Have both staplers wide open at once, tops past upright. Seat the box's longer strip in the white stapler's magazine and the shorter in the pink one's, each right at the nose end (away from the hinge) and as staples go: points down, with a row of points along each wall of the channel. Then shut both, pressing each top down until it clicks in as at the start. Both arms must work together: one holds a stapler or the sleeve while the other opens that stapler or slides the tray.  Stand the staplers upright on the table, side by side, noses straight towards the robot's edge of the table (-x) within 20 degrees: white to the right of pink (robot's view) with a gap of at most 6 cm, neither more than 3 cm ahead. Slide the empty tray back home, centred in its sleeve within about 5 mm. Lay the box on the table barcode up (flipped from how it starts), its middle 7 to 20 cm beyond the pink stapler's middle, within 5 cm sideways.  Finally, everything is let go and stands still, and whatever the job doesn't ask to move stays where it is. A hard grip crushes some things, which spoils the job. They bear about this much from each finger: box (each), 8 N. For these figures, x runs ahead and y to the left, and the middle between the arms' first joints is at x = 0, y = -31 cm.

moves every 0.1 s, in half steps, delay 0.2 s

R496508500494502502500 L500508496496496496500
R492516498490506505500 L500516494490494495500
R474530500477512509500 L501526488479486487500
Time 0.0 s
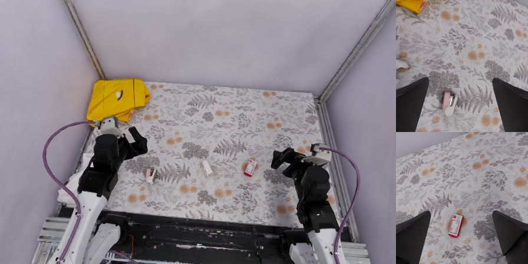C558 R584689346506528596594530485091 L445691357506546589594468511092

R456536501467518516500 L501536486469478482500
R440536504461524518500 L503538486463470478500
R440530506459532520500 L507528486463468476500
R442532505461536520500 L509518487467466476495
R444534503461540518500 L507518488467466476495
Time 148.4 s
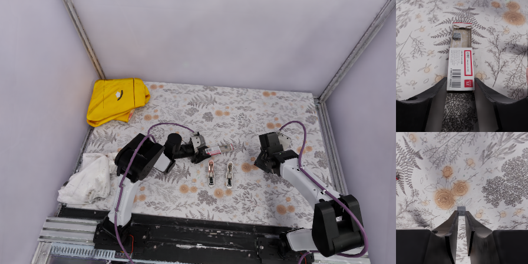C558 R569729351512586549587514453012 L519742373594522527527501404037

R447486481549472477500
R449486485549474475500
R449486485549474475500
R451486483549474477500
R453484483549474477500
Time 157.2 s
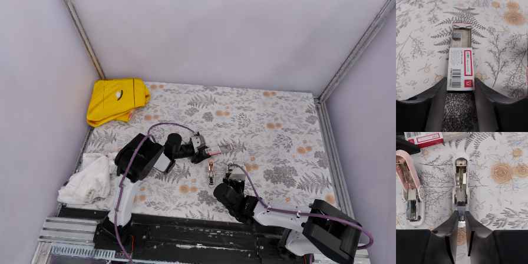C558 R539734337502551586600499498012 L519742373594522527527501404037

R500504498
R502508498498500498500
R502510498498500496500
R504512498498500494500
R504512498498500494500
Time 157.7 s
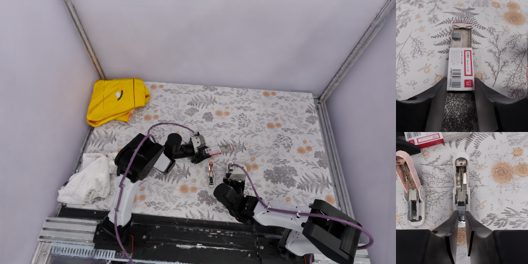C558 R539734337502551586600500498012 L519742373594522527527501404037

R504512500498500494500
R504512500498500494500
R504512500498500494500
R504512498498500494500
R504512498498500494500
R504510500498500494500
R504506500
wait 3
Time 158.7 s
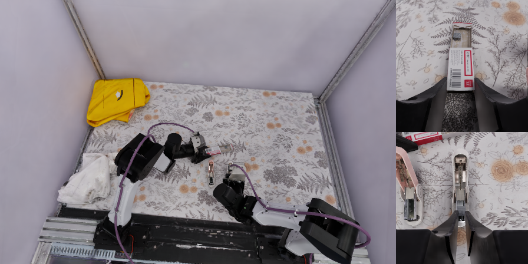C558 R539735337503552586600498498012 L519742373594522527527501404037

R500500500500502502500
R498500500500504506500
R498500500500504506500
R500500500500504504500
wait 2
R500500500500504504500
hold
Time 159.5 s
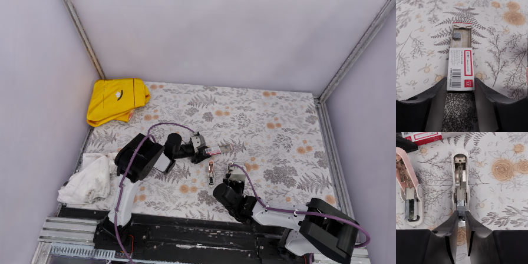C558 R539736337503552586600500497012 L519742373594522527527501404037

hold
hold
hold
hold
R500496502
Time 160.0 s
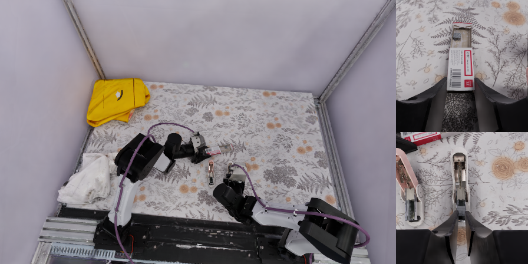C558 R539736337503552585600502495012 L519742373594522527527501404037

R500496502
R498496502
R498496502
R498496502
R498496502
R498496502
R498496502
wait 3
R498500504
R498500506504502500500
R498500506
R498500504
R496500504
R494498504
R496498502
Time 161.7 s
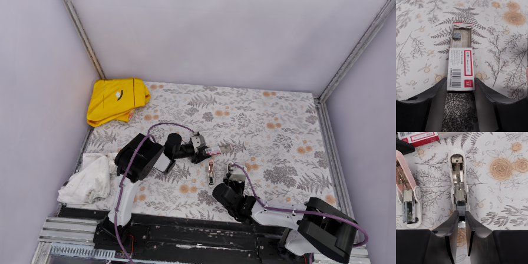C558 R539736338505551586600500494012 L519742373594522527527501404037

R496500502
hold
hold
hold
hold
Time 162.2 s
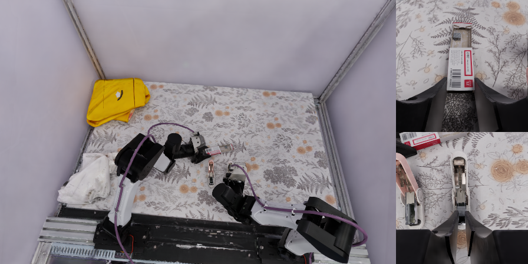C558 R539736338505550586600502494012 L519742373594522527527501404037

hold
hold
R502502498498498496500
R504502498498496494500
R504502498498496494500
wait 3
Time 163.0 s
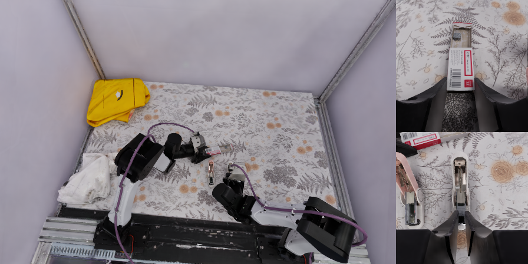C558 R539735338504550587600500495012 L519742373594522527527501404037

hold
R500502498498502502500
R500502498498502504500
hold
hold
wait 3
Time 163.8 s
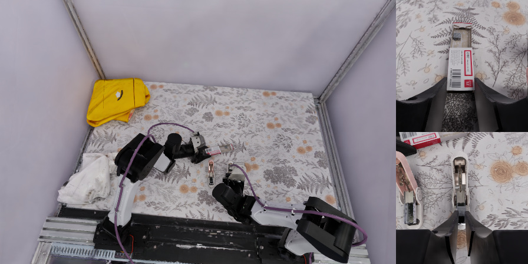C558 R539736338505550586600499495012 L519742373594522527527501404037

hold
hold
hold
hold
R498498500500500502514
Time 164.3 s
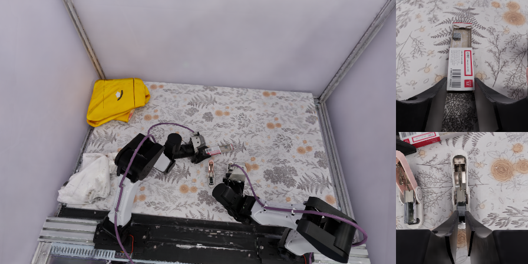C558 R539736338504551586600500495012 L519742373594522527527501404037

R498498500500500500510
R498498500500500500508
hold
hold
R498496502
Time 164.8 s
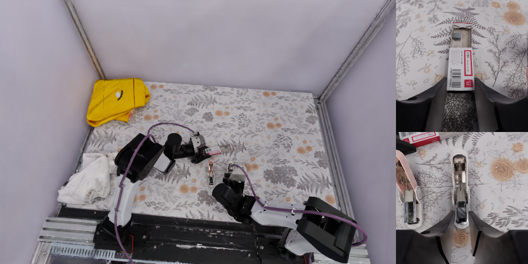C558 R539736338504551586600500495022 L519742373594522527527501404037

R498496502
R498496502
hold
R502492500
R504488500
R504466504506500502500
R502446508510500499500
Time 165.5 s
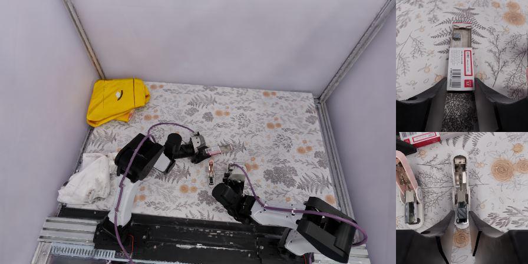C558 R539736338504551586600501495022 L519742373594522527527501404037

R501422514520500499500
R503406520530502494500
R509434521519500489500
R507466518507498486500
R502484530485492487500
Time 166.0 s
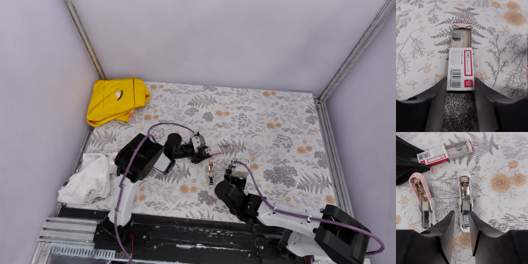C558 R538724340502544590600506495022 L519742373594522527527501404037

R502494540471488486500
R501502556457484485500
R497518556449476483500
R493540556441470479500
R493554556439468482500
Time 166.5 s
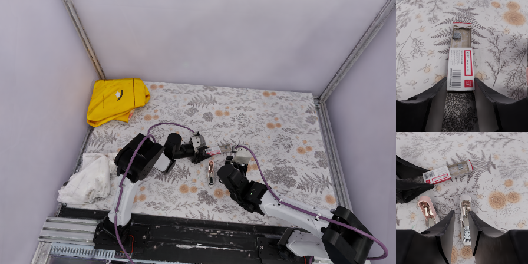C558 R538715349502549587600505495022 L519742373594522527527501404037

R493562558439466484500
R491564559439466486500
R494554530453472489500
R494554530453472491500
R496558532453472491500
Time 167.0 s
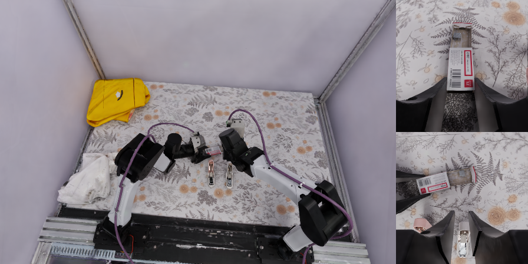C558 R537720367497575566600499506022 L519742373594522527527501404037

R494548530461476492500
R500558532459478492500
R507564512457478491500
R499554516461480492500
R501554516466482494500
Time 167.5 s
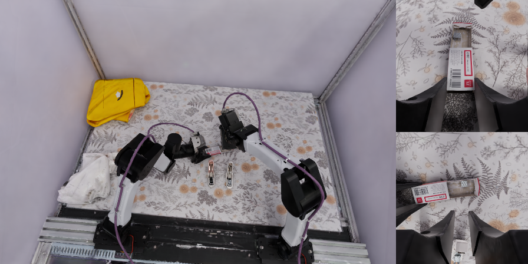C558 R536725375494586551599498515022 L519742373594522527527501404037

R506550506468484494500
R504544502472486496500
R504538502476488495500
R504538500478488495500
R504536498480490495500
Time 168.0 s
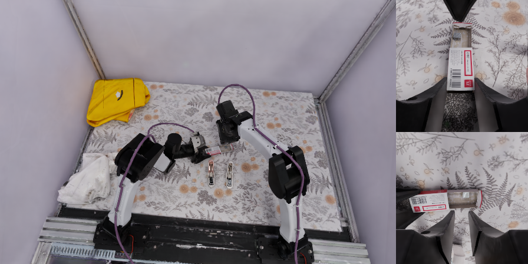C558 R535730380493593537598499521022 L519742373594522527527501404037

R504536500480490497500
R506538500480490497500
R506534498482492497500
R508532494486492497500
R507528488488494497500
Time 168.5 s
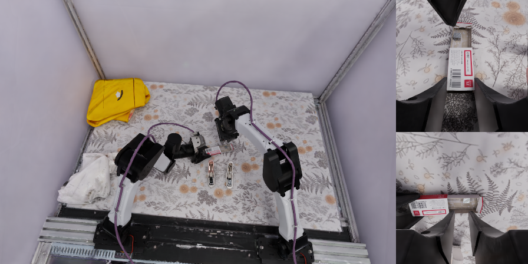C558 R535732383493595530597500524022 L519742373594522527527501404037

R505524488490494499500
R504524492492494498500
R504524494492494498500
R504522494494496498500
R504518496494498500500
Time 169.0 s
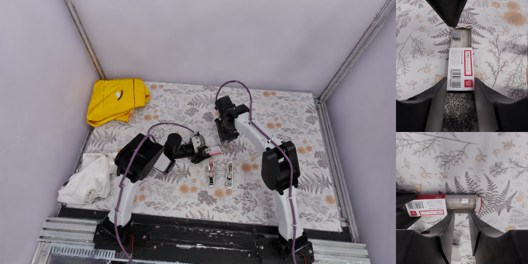C558 R535734383494596527597499525022 L519742373594522527527501404037

R502508498
hold
hold
hold
hold
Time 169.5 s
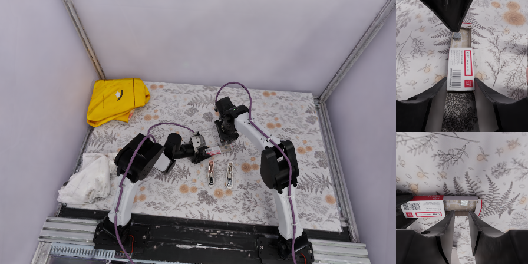C558 R536736382493597524596500527022 L519742373594522527527501404037

R500512500
R500522500
R498524500
R498530500
R500532500
R500532500
R498526500
R498524502
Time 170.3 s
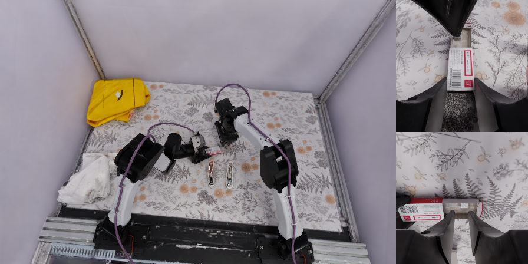C558 R536739382493597524596500527022 L519742373594522527527501404037

R498524502
R498528500
R500524500
R498518502
R498512502
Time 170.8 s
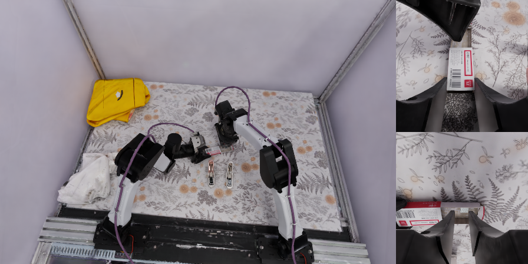C558 R536742381493597524596500527022 L519742373594522527527501404037

R498510502
R498510500
R498510500
R500510500
R498506500
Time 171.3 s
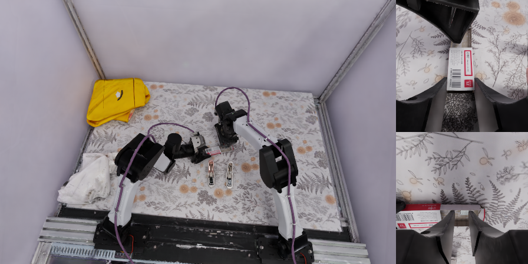C558 R536743382493597524596500527022 L519742373594522527527501404037

hold
hold
hold
hold
hold
